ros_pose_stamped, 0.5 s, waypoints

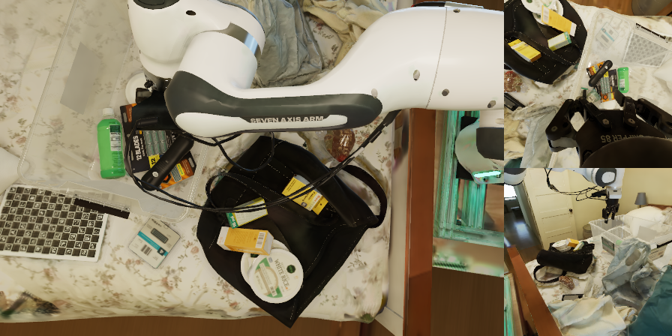R 760 97 306, 8 22 -97, 97 19 12, 67. Camera 582 269 1038, 2 -13 -99, -99 -16 0
pose: {position: {x: 0.7604, y: 0.0968, z: 0.3061}, orientation: {x: -0.627, y: -0.770, z: -0.111, w: 0.038}}
gripper: {position: 0.0672}

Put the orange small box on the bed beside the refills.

pose: {position: {x: 0.6374, y: 0.2326, z: 0.2891}, orientation: {x: -0.332, y: -0.932, z: -0.138, w: 0.045}}
gripper: {position: 0.0675}
